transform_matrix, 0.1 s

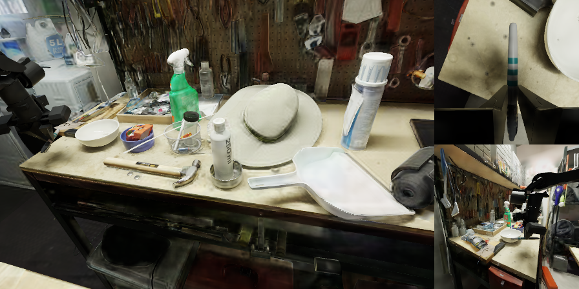R 432 75 82, 17 4 -98, 44 -90 4, 9. Camera -14 -617 438, 78 26 -56, 27 -96 -8
matrix: 0.882 0.440 0.168 0.432 0.440 -0.897 0.042 0.075 0.169 0.037 -0.985 0.082; gripper: 0.009

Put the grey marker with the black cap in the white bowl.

matrix: 0.881 0.442 0.168 0.431 0.441 -0.896 0.042 0.075 0.169 0.037 -0.985 0.090; gripper: 0.000
